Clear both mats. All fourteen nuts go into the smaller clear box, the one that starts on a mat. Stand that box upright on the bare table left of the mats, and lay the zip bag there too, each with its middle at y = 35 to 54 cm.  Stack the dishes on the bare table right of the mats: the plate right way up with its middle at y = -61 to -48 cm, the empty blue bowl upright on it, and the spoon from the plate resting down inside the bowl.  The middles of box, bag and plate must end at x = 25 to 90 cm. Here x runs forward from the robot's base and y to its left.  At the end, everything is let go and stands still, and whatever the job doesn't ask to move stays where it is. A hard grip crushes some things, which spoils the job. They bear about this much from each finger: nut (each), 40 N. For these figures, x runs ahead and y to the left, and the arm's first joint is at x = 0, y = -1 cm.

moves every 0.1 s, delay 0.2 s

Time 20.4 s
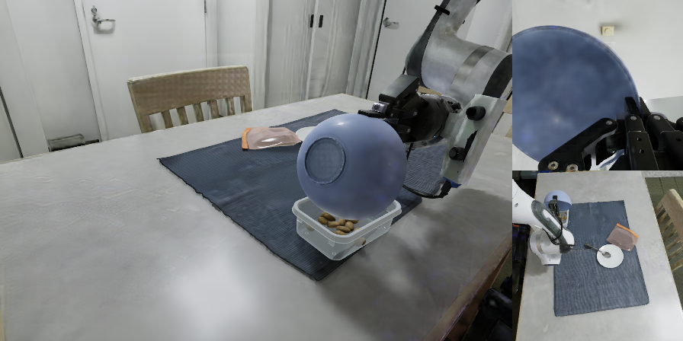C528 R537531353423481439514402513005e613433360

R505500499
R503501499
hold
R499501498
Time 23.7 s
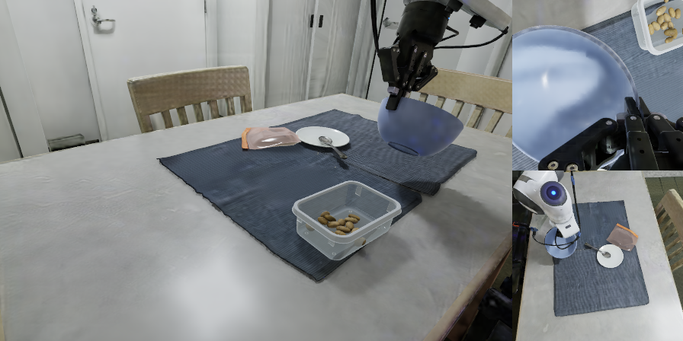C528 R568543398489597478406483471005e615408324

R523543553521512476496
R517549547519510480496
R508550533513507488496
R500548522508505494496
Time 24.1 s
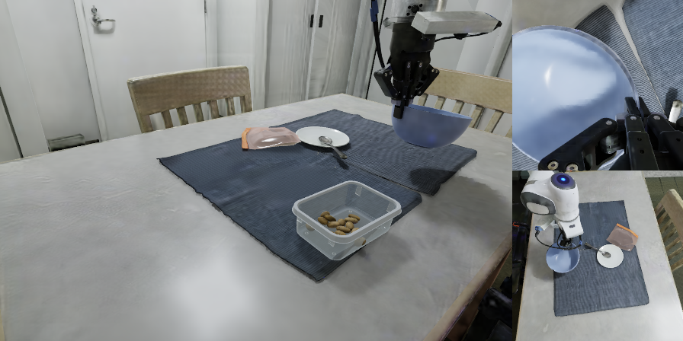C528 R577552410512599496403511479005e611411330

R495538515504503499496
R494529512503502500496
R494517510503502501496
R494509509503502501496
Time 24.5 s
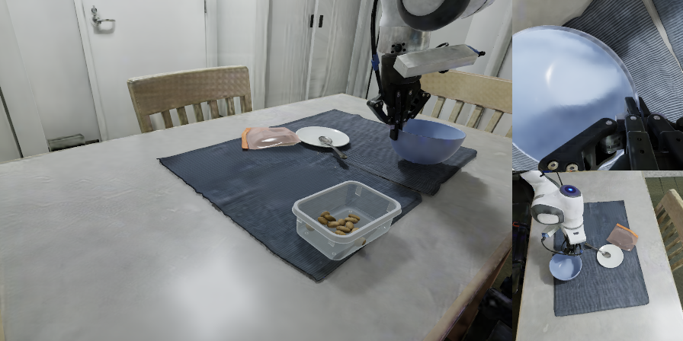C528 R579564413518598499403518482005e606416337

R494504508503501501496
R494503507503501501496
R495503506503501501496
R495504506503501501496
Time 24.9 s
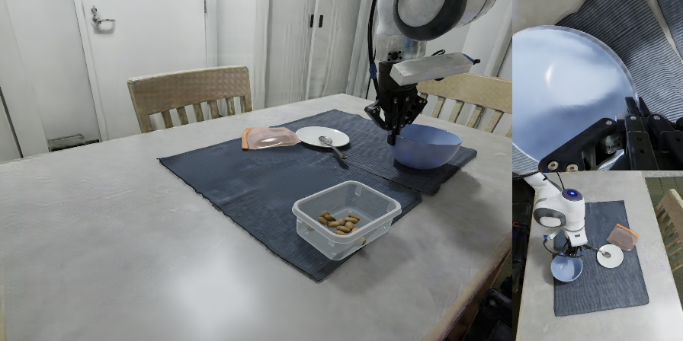C528 R578565414518598500403518483005e605418339

R496504505
R497503503
R498502502
R499502501
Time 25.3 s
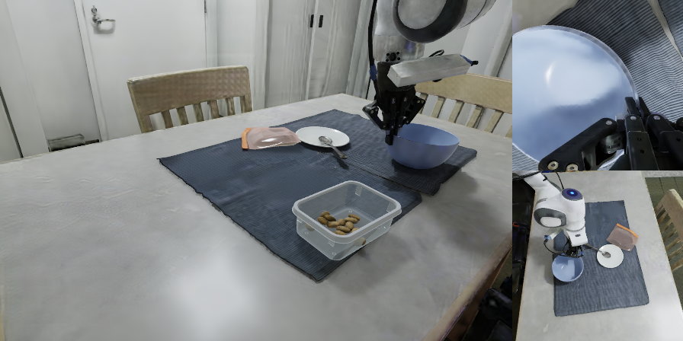C528 R578566415518598502403518484005e604418339

R499502500
R499502500
R499502500
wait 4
R500501500500500500528
R500501500500500500528
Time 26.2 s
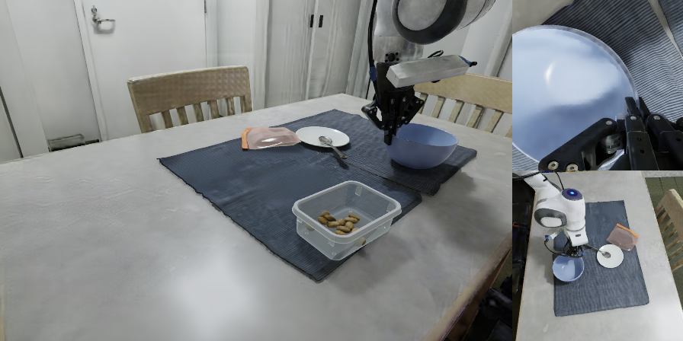C528 R577566415518598502403518484005e604418340

R500501499500500500526
R501498499499500500517
R501495500500500500508
R501494500
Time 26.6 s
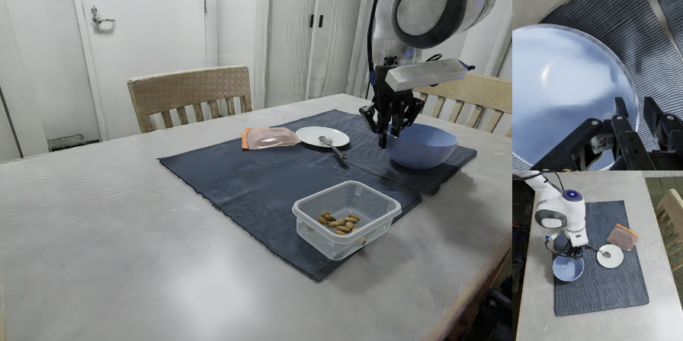C528 R577568415517598502403518484033e603419340

R502494499
R502495498
R503495497
R503496497
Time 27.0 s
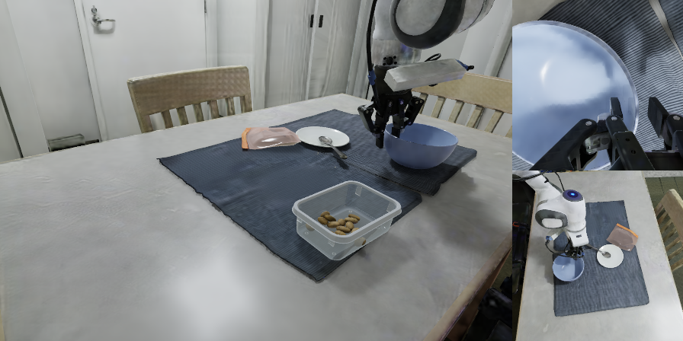C528 R577567416517598503403517484033e603419340

R503496497
R503498496
R501488495
R499478494
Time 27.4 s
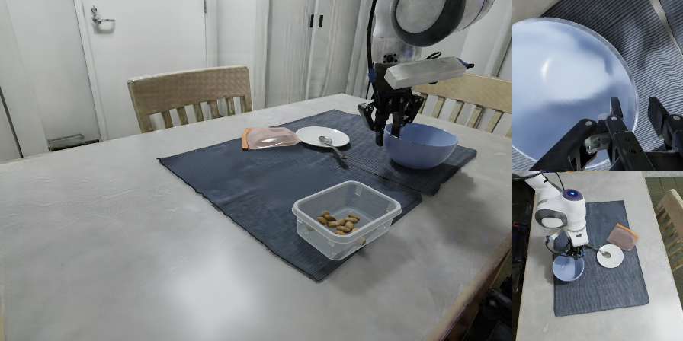C528 R576566416517599503403517484033e604418339

R482467495499501502500
R465461495498502506500
R444481494497503510500
R430503495497504514500
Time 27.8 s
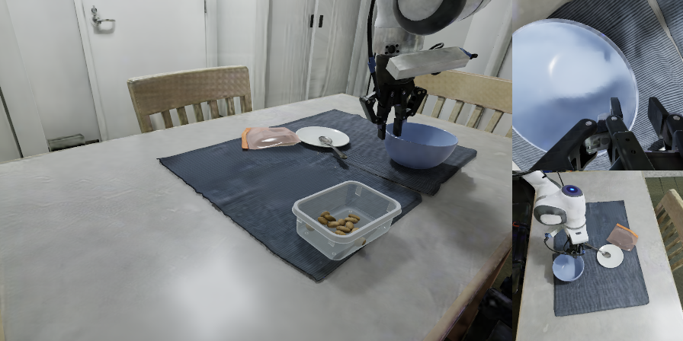C528 R575559416516599503402516485033e605416337

R435519497496503513500
R444528501497503511500
R463525507498501508500
R477520511499501505500
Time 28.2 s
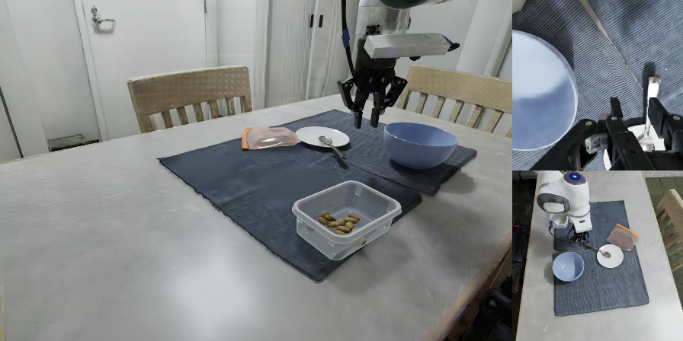C528 R556558412504600499401504490033e604416336

R486514511500500504500
R489510511500500503500
R490508510501500503500
R490508509501500503500
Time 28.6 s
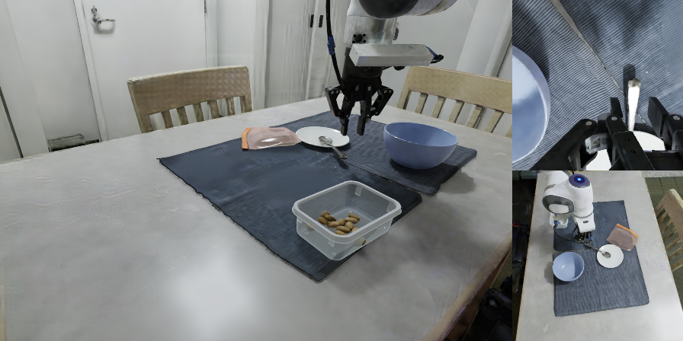C528 R554560413503600499401503490033e602418339

R491508508
R494507505
R497504503
R499501501
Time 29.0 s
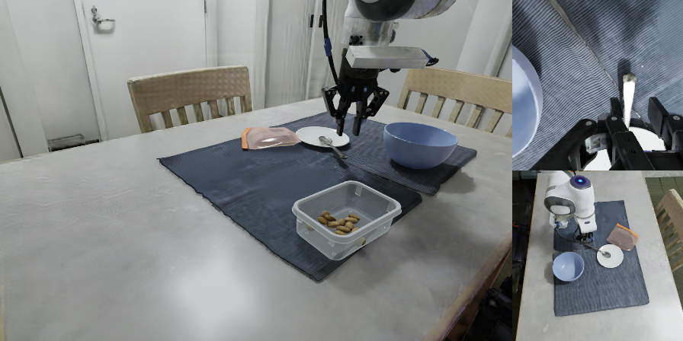C528 R552562415501600499400501490033e601420340

hold
R500498499
R500498498
R501498498
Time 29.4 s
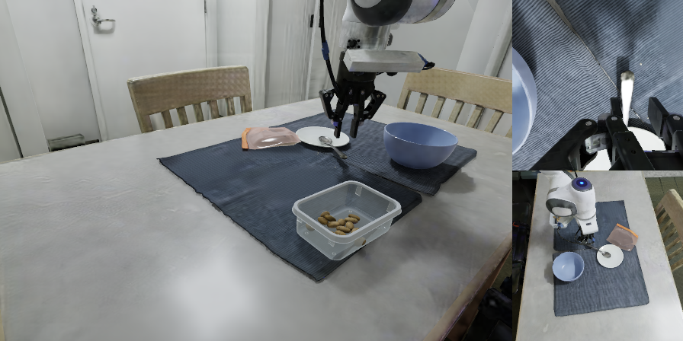C528 R551563415500600499400500490033e600421341

R501498498
R501498499
R501498499
R501498499
R501498499
R501507499
R501516499
R501528500
R501539500500501500500
R501541501
R500539501
R500527503
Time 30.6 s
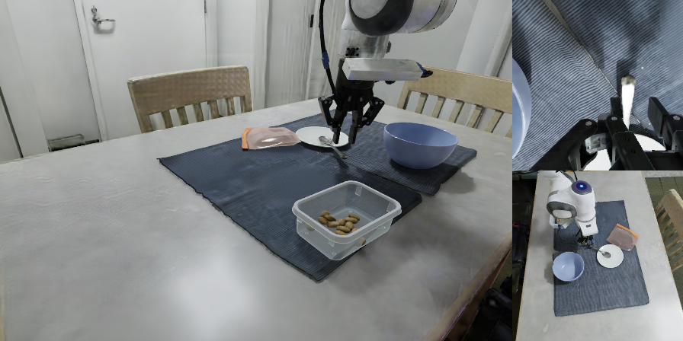C528 R552571414500600499400500490033e599423344

R499516504
R498509505
R498505506
R498505505
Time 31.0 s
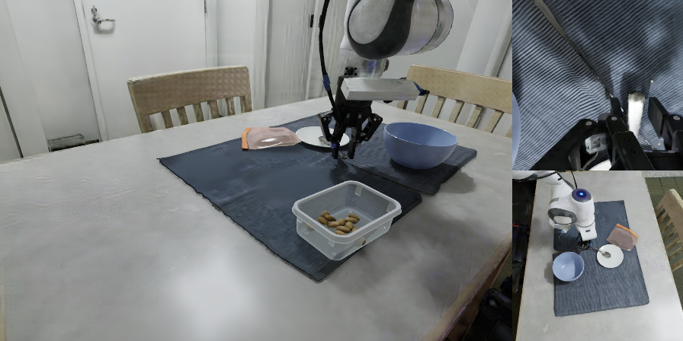C528 R552575414500600499400500490033e597426346

R498505504
R499506504
R500505503
R500504502
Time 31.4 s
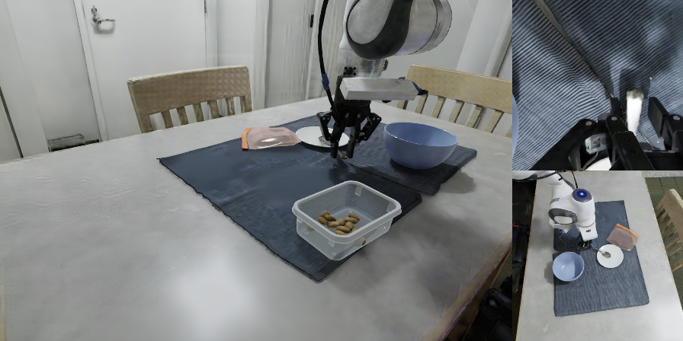C528 R552576415500600499400500490033e597427347

R500502501
hold
hold
R500498500
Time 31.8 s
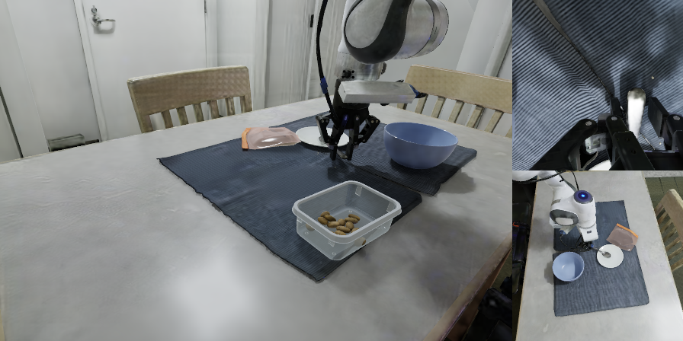C528 R551577415500600499400500491033e596427348

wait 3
R500498499
R500498499
R500499499
R500499499500500500468
R500499499500500500468
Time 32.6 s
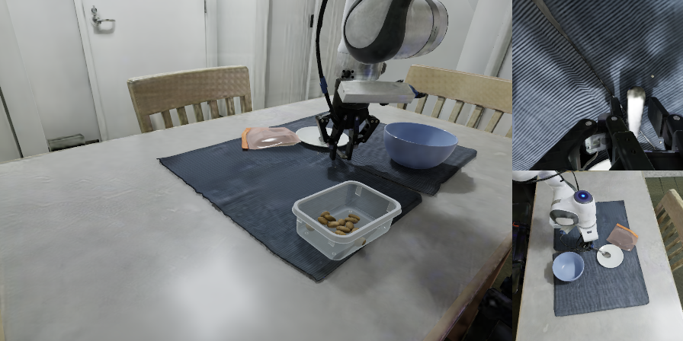C528 R551577416500600499400500491031e596428348

R500499499500500500470
R500499499500500500480
R501499499500500500487
R501499499500500500487
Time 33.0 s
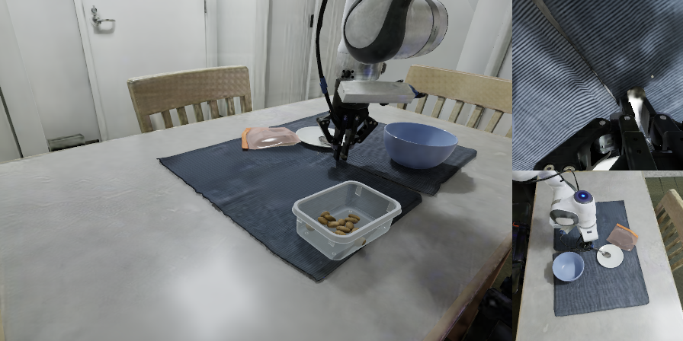C528 R551577415500600499400500491014e596427347

R501499499500500500487
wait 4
R501492498
R501485498
R506473495498501500490
R511463492497501500490
R515464488496501499490
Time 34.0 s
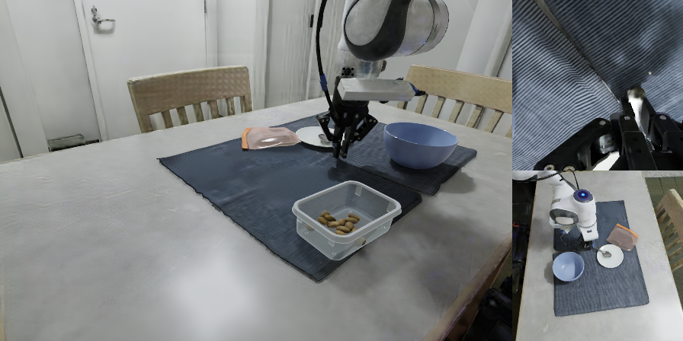C528 R551573416499600500400499492014e598425345

R517467487496501499490
R515479488496500499490
R512489490496500499490
R509497492496499499490
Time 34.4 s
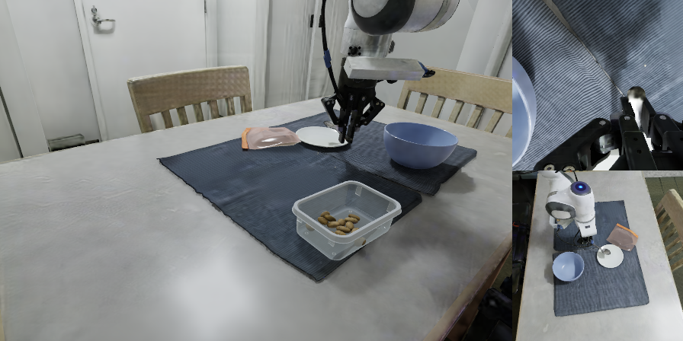C528 R553564415500600499400500494014e601421341

R507500494497499500490
R506501496497499500490
R505500497
R504500498
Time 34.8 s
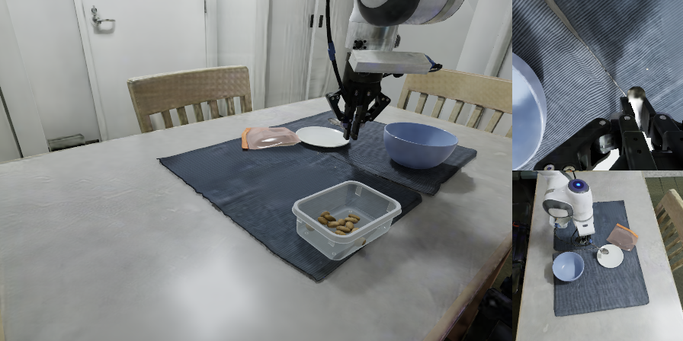C528 R555563413500600499400500494014e602419340

R501499498
R499499498
R498499499
R498499500
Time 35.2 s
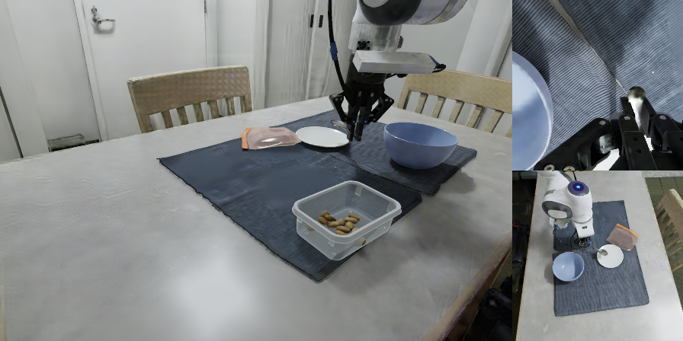C528 R556564413500600497400500493014e602419340

hold
hold
hold
hold
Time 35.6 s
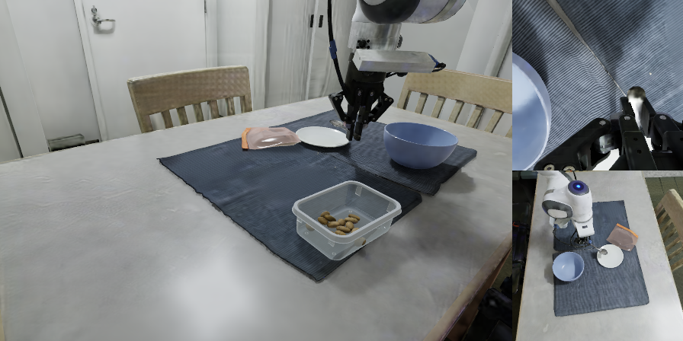C528 R556563413500600496400499493014e603418340

R508496496499501500490
R515492491497502500490
R532483481494504500490
R547475472492506500490
R558468465490507500490
R564464461490508500490
R565463458490508500490
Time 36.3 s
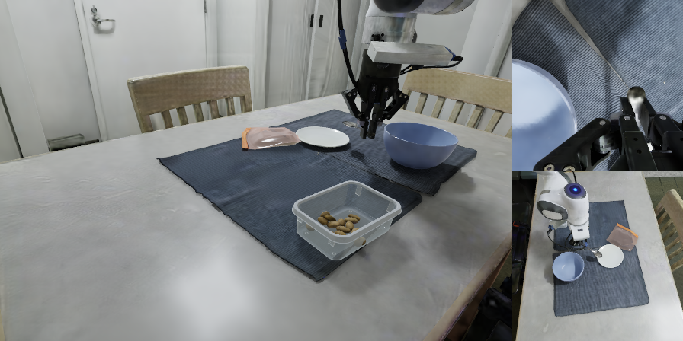C528 R566559407500599488400499498014e608415336

R565464458490509500490
R556482466485507500490
R547500474480506500490
R529519489479504501490
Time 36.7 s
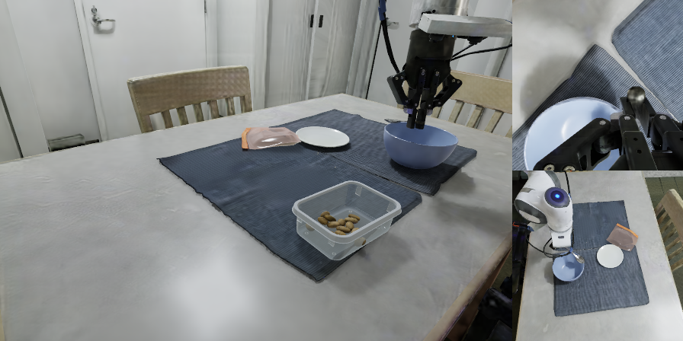C528 R584549396498597475400500506014e616409328

R515534502480503501490
R505537512483501500490
R500537516486501499490
R500528515491500499490
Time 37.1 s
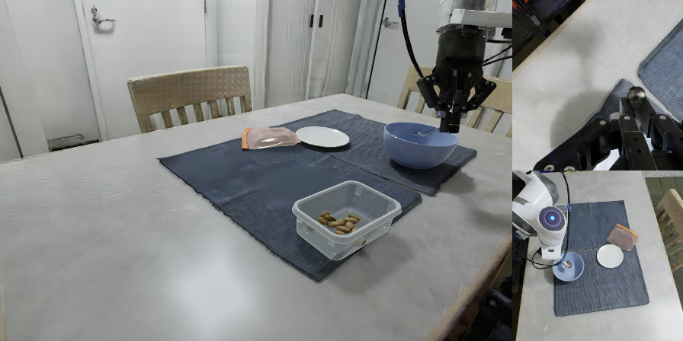C528 R592553391495589455400499509014e618411333

R500519513495501499490
R501511511497501499490
R502506509
R503504508
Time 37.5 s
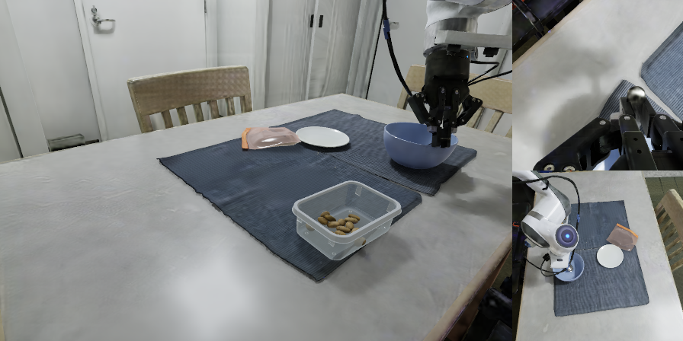C528 R591558392494586450400499509014e616416340

R503505507
R503505506
R503505504
R502504502
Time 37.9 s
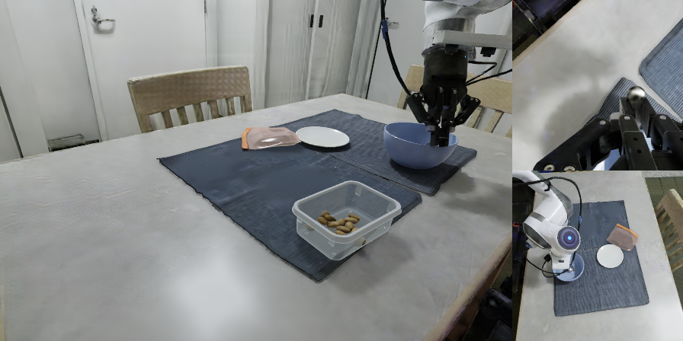C528 R591558394494586449400499510014e615416342

R500502501
hold
hold
R499498499
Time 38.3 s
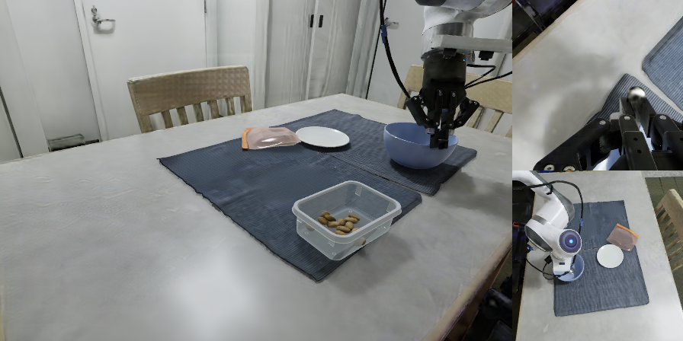C528 R592559395494586449401500510014e615417343

R500498498
R500499498
R500499498
R501499499
R501499499
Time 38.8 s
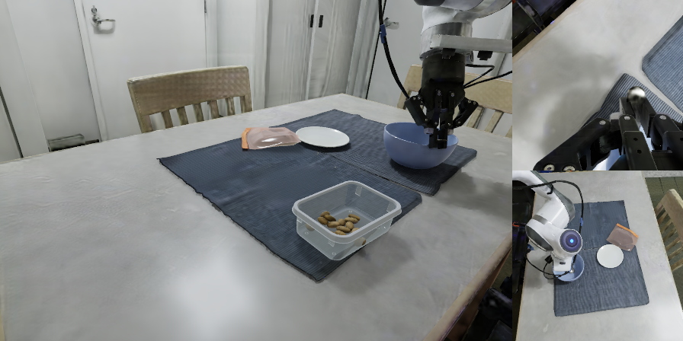C528 R591559394495586449400500510014e615418343

R501499499
R501499499
R501499499
R501499499501500499519
R501499499501500499519
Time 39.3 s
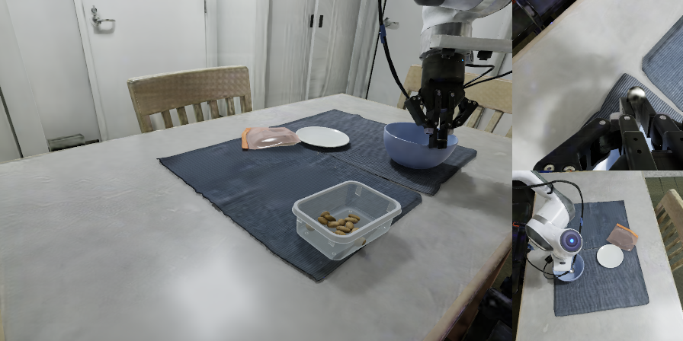C528 R591559394495586449401500510014e615417343

R501499499501499499519
R502499499501499500510
R502500498
R502500499
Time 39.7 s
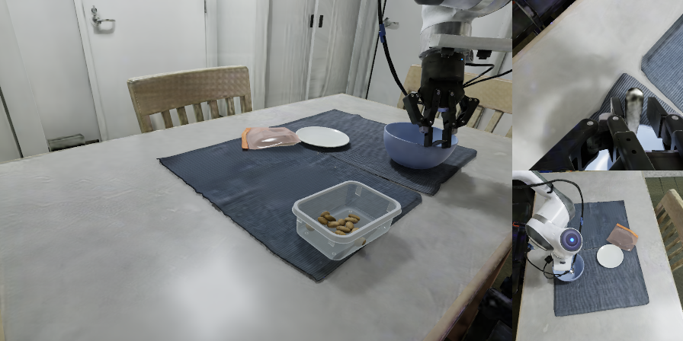C528 R591558394495586449401500510033e615417343

hold
hold
R500502501
R500502501
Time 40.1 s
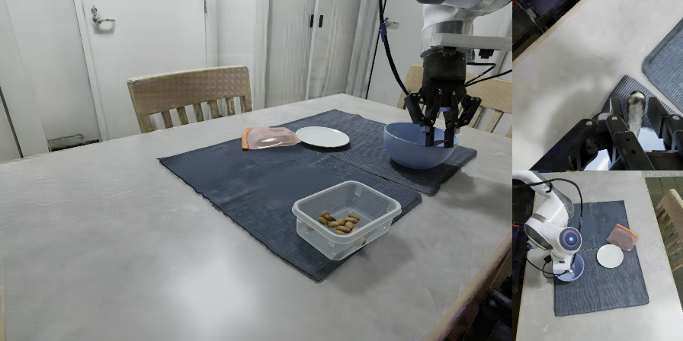C528 R592558394495586449400500510032e615417342

R500502502
R500502502
R500493507
R501484511
R497469526501499504500
R494455538501498509500
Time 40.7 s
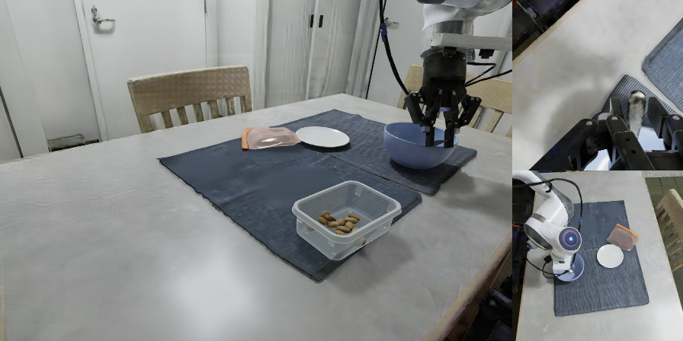C528 R592557395495587451400500510032e615416341

R485454552502495518500
R478459561502493526500
R472476567503491532500
R468493570504490535500
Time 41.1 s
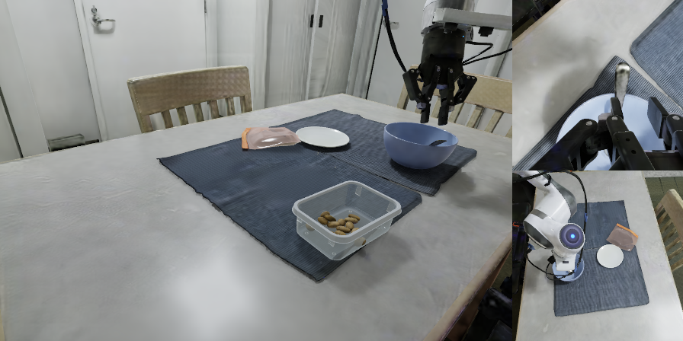C528 R589544410485589456401485505032e617417343

R464511572505489536500
R462523573506489537500
R462533573507489536500
R462538574508490536500
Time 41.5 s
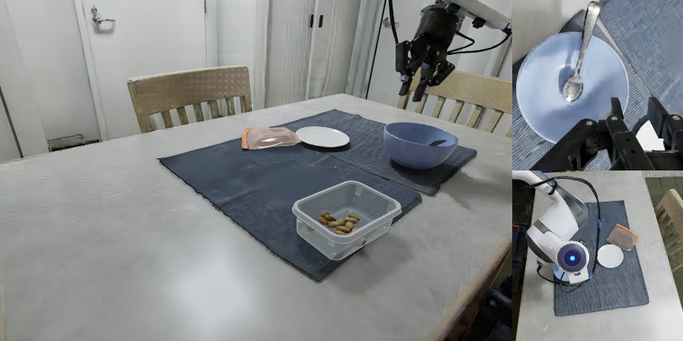C528 R582544429461584462411455493032e620424352

R464542571509491534500
R465545569509492533500
R470540558507493529500
R474534549506495524500
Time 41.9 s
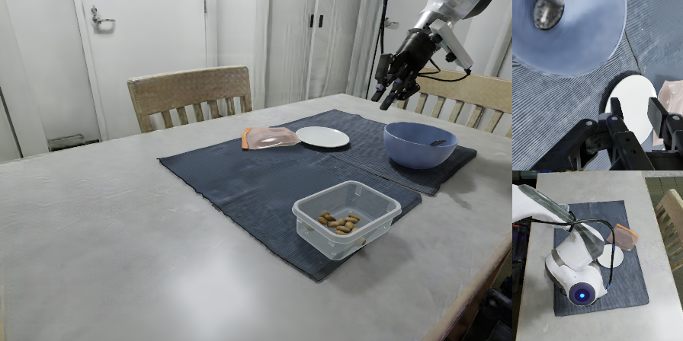C528 R575555444444576466425436481032e623438365

R481521535504496518500
R485508524502498513500
R489498515500498510500
R490494510500499508500
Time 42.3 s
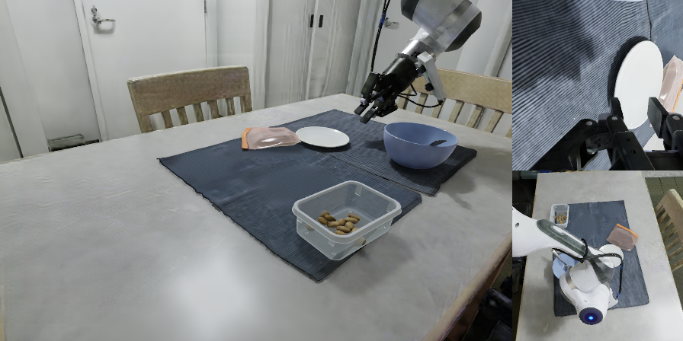C528 R571565454435569468436428474032e626452373

R492493508499499507500
R493495506499500507500
R495498505499500506500
R498501505500500504500
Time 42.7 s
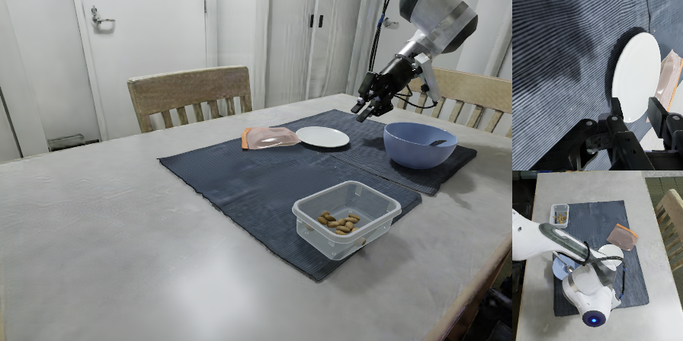C528 R569563455433567467438426474032e626455375

R499501503
R499500502
R498499500
R499498499
